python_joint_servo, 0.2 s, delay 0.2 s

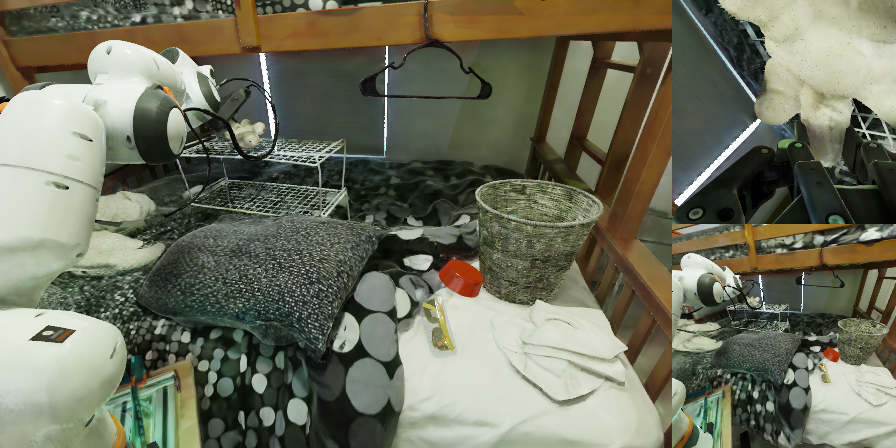R joints 59 42 12 -64 -33 155 -23, 375 846 444, 42 66 -62, -78 -8 -62, 28. Camera 241 -357 669, 33 81 -48, 91 -41 -6
arm.servo_j([1.029, 0.728, 0.206, -1.123, -0.580, 2.706, -0.396])
arm.gripper.move(0.028)

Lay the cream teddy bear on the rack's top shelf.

arm.servo_j([1.024, 0.717, 0.209, -1.140, -0.579, 2.710, -0.398])
arm.gripper.move(0.000)
